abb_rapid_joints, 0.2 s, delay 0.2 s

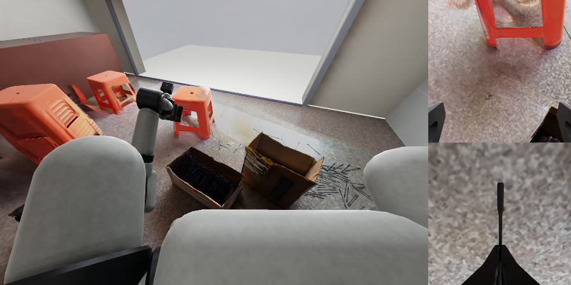R joints -6 88 -57 -96 -46 -12 -21, 204 -434 78, -1 2 -100, 84 54 0, 2. L joints -11 19 6 -130 11 88 -2, 596 273 429, 74 11 -66, -4 -98 -21, 89. Torso joints 52. Base. Camera 63 60 774, 71 1 -71, 0 -100 0
T_ROB_R: MoveAbsJ [-5.7,87.8,-56.6,-95.8,-45.7,-12.3,-20.9], vmax, fine, tool0;
T_ROB_R: g_MoveTo 1.7;
T_ROB_L: MoveAbsJ [-11.0,19.3,5.8,-130.4,10.5,87.7,-2.3], vmax, fine, tool0;
T_ROB_L: g_MoveTo 89.1;
Set_torso [52.4];
Set_base [0.0,0.0,0.0];

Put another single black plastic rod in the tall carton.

T_ROB_R: MoveAbsJ [-7.0,90.3,-57.6,-97.9,-41.5,-13.6,-21.9], vmax, fine, tool0;
T_ROB_R: g_MoveTo 0.0;
T_ROB_L: g_MoveTo 88.9;
